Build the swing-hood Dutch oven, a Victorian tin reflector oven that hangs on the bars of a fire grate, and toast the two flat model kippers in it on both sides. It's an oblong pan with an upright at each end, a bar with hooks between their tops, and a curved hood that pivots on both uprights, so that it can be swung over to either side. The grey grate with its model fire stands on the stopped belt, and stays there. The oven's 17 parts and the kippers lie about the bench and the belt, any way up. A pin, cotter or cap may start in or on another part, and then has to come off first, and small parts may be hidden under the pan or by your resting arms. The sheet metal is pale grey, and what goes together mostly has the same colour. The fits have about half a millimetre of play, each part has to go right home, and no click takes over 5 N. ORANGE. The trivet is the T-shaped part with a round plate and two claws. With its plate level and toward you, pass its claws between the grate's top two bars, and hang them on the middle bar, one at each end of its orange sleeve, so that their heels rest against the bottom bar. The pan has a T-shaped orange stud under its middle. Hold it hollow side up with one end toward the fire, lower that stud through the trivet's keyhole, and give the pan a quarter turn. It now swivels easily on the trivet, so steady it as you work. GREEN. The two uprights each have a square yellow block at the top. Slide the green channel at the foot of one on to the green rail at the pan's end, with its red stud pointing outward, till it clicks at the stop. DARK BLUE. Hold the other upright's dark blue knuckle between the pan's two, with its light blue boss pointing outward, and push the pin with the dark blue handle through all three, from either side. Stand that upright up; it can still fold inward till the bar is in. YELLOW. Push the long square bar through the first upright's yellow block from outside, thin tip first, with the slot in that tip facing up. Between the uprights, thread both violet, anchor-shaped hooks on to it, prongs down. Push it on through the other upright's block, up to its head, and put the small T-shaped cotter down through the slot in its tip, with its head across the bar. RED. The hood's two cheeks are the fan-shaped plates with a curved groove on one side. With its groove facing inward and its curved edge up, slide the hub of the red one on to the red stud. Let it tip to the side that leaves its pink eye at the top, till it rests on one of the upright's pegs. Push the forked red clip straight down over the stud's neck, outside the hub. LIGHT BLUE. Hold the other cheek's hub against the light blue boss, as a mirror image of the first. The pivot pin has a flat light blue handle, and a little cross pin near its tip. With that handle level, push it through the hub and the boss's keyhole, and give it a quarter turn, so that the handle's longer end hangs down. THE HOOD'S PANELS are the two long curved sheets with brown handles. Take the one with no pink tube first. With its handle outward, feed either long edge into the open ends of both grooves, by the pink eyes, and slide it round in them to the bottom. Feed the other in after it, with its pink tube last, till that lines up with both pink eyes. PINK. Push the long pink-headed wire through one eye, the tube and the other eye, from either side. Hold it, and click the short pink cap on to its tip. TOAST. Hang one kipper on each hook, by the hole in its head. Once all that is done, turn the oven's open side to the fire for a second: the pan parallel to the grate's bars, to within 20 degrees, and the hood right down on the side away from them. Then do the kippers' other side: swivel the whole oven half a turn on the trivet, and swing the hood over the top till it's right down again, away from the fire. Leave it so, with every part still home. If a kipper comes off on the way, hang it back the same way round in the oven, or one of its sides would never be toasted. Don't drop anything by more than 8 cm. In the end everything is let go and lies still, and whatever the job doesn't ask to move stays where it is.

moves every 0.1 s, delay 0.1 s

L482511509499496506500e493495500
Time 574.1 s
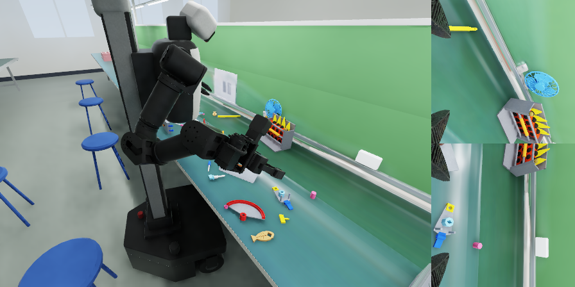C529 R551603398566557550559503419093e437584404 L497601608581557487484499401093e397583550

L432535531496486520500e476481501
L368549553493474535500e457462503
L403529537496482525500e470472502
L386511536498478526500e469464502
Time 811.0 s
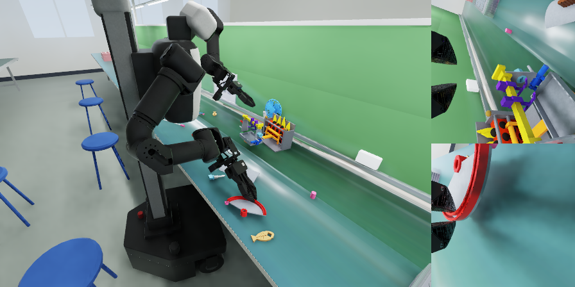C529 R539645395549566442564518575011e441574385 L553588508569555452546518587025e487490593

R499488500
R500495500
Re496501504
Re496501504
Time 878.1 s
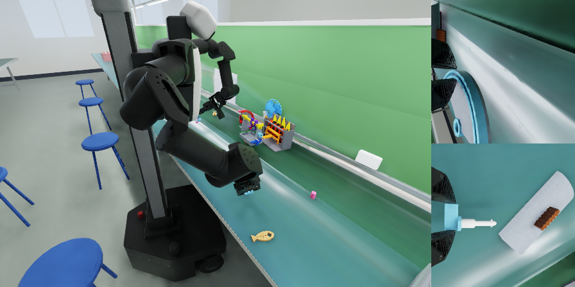C529 R534642405519584551595471512037e463530357 L463642609428562532448483416012e503527586

R543494494491494503490e545494498
R554490502490493503490e556493502
R561485517490492503490e564494508
R561483535492492504490e569498515
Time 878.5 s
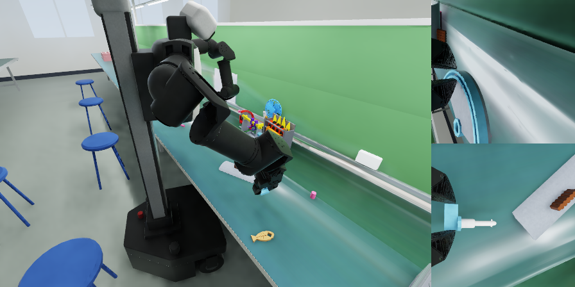C529 R551640404511591541595479522037e481528357 L463642609428562532448483416012e503527586

R557481555495492505490e570502523
R547480571498492506490e567506530
R534478583501492507490e561509535
R521478587502493508490e553511538
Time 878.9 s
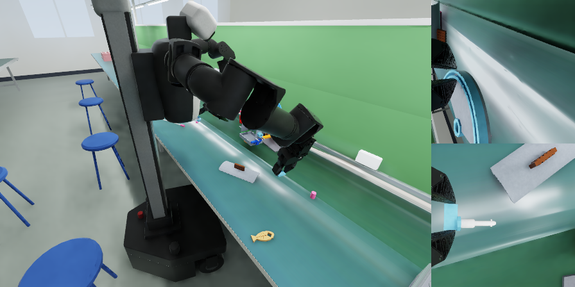C529 R572632427498593535594490533037e508529366 L463642609428562532448483416012e503527586

R509479585504494508490e544513538
R498482574505494508490e534512534
R495485556504496507490e524510527
R496491534502498505490e514506517
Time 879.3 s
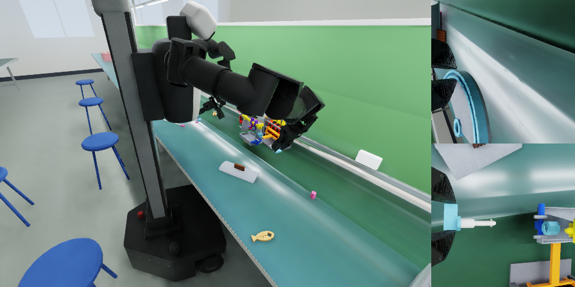C529 R574624459484590539591499541037e525533379 L463642609428562532448483416012e503527586

R499496514e506503507
R501500502
hold
hold
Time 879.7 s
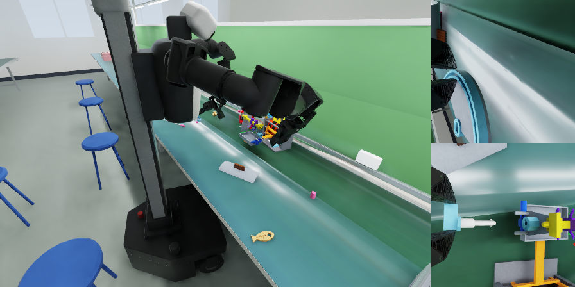C529 R573623465480589540591501542037e528534383 L463642609428562532448483416012e503527586

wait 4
L508500494498500498490e500496501
L531499479495499492490e499484502
L563494458490499484490e498469502
L594482440485501476490e495455503
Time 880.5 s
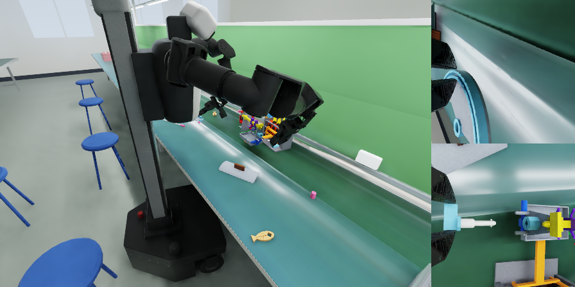C529 R574623465480589540591501542037e528534383 L470641603433568528448483416012e502522587

L616463425482503469490e489444503
L627438416481506465490e482437503
L578455448488505478490e488461501
L574440446489507477490e483461500
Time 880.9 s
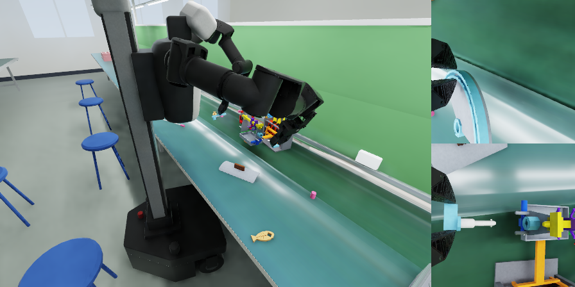C529 R574623465480589540591501542037e528534383 L513626576466593511438487423012e498502588

L582408430487510470490e472451501
L567427446490509476490e479463499
L549422451492510478490e476467499
L543404443492512474490e468463499
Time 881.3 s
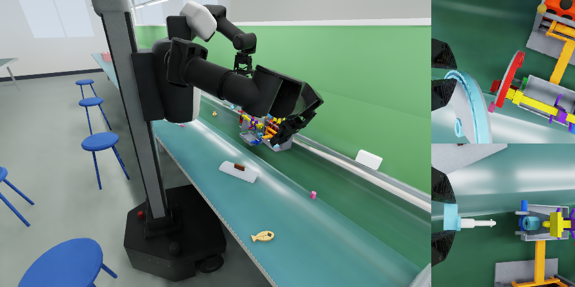C529 R574623465480589540591501542037e528534383 L538598554498600499427498432012e489486588

L545387436492514469490e463460498
L523412452495512477490e470472498
L509447471498508486490e481484498
L503478487499503494490e492494499
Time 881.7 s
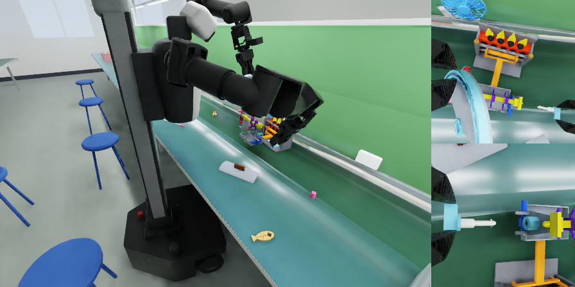C529 R574623465480589540591501542037e528534383 L551562534530595489420519444012e478474588

L500495496
L500499498
L500499498
L501499498
